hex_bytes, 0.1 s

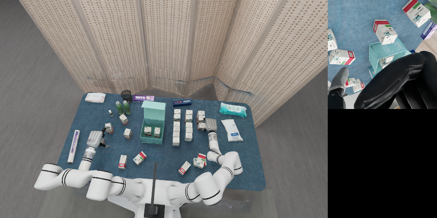R 309 1232 573, -50 82 29, 9 -28 96, 37, tips -20 97 123, -32 132 134, -30 88 80, -45 93 66, -61 88 57. L -367 1104 428, 61 70 36, -4 -42 90, 105, tips -1 57 145, 7 161 142, 18 90 83, 33 90 74, 51 91 69. Camera 1317, 0 86 51, 100 0 0

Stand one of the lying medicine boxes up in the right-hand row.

80080080080080080071F7F17D482C80084680A800800800800800800800800800800800800800800800000800800800800800800800800800800800800800800800
